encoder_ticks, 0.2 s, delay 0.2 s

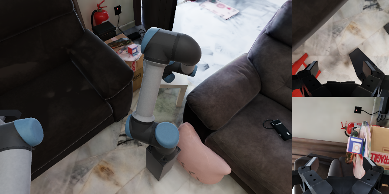R joints -242 -54 109 -55 35 -97, 584 -634 540, 99 -12 -1, -2 -11 -99, 85. L joints -204 -117 116 -88 -90 17, 323 251 761, -1 0 -100, -66 -75 1, 85. Camera -173 40 1434, 43 -38 -82, -67 -75 0
-706,1439,3290,1428,2441,939,85,-273,714,3367,1045,1019,2244,85

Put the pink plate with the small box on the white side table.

-649,1484,3286,1462,2516,958,85,-273,714,3367,1045,1019,2244,85
